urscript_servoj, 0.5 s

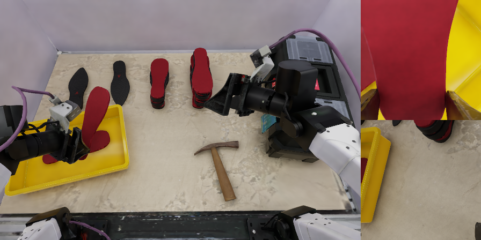R joints 15 70 51 -10 -31 24, 316 -118 227, 59 69 -42, 41 -70 -58, 90. L joints 15 57 40 -42 31 34, 234 293 123, 55 -39 -74, -50 -86 8, 49. Camera 0 -7 694, 49 -1 -87, -1 -100 0
servoj([0.2600, 1.2165, 0.8972, -0.1824, -0.5465, 0.4102]) # right
rq_move(2) # right
servoj([0.2639, 0.9889, 0.6940, -0.7319, 0.5457, 0.5967]) # left
rq_move(116) # left

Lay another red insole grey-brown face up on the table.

rq_move(0) # right
servoj([0.1295, 0.8940, 0.5577, -0.3703, 0.7586, -0.0018]) # left
rq_move(231) # left
